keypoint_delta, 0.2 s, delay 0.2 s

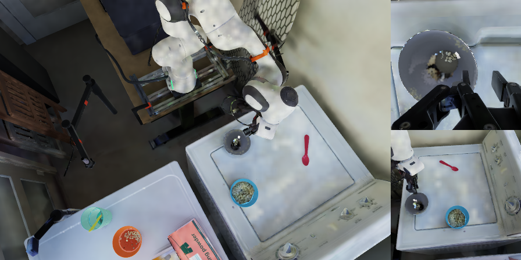R 241 1068 319, -17 98 -7, 87 18 46, 35. Camera 1158, 0 95 30, 100 0 0

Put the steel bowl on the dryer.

R493537496531506510471494479
